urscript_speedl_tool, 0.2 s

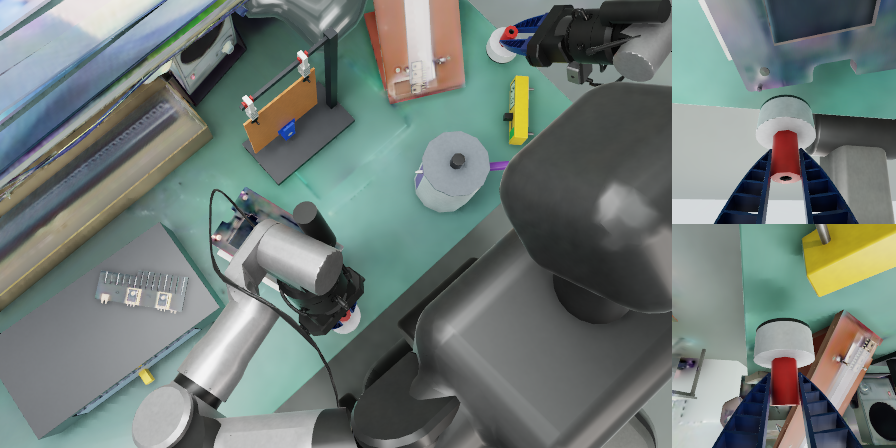R 326 1097 578, -53 75 38, -58 0 -81, 26. L 17 1096 53, 27 93 -24, 64 1 76, 25. Camera 1202, 0 98 19, 100 0 0

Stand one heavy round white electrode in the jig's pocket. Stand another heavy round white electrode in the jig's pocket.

speedl(in_tool([-0.070, 0.112, -0.134, -0.25, -0.29, -0.37]), a=5) # right
rq_move(255) # right
speedl(in_tool([-0.047, -0.006, -0.179, -0.05, 0.09, -0.12]), a=5) # left
rq_move(255) # left
